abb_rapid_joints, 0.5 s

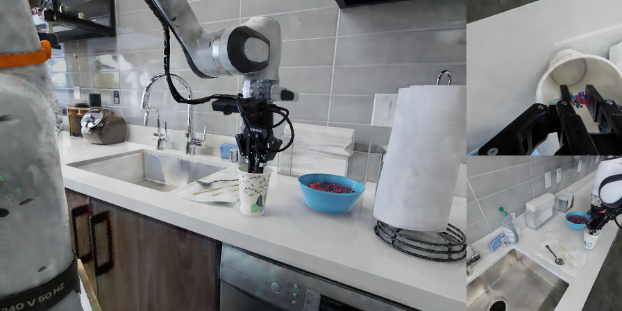R joints -10 -8 16 -139 3 131 -2, 464 42 112, -2 -2 -100, -7 100 -2, 23. Camera 6 -419 294, 62 75 -22, 77 -63 3
MoveAbsJ [-10.3,-8.4,15.5,-139.2,2.6,131.0,-1.7], vmax, fine, tool0;
g_MoveTo 22.7;

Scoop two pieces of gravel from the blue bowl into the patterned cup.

MoveAbsJ [-10.1,-8.7,15.5,-141.0,4.0,133.8,-2.0], vmax, fine, tool0;
g_MoveTo 37.7;
